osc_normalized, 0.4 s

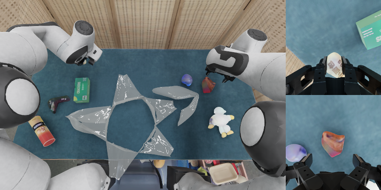R 563 -358 125, -1 0 -100, -39 -92 0, 85. L 614 397 113, 12 37 -92, -94 33 1, 28. Camera 139 16 881, 35 2 -94, 8 -100 1

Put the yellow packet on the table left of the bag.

[0.000, 0.000, 0.000, 0.000, 0.000, 0.000, -1.00, 0.011, 0.008, -0.186, 0.000, 0.000, 0.000, 1.00]
